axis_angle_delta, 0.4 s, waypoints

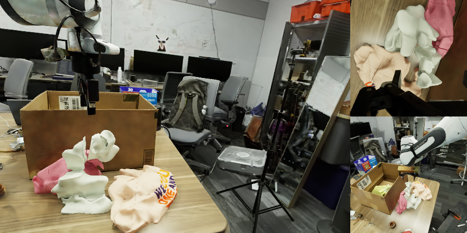R 550 66 292, 2 1 -100, 72 69 2, 83. Camera 15 -262 465, 95 11 -28, 14 -99 10

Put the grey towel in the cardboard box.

position: 2.9 -1.9 -11.5; rotation: -0.61 0.79 -0.05 1.2; gripper: 8.4
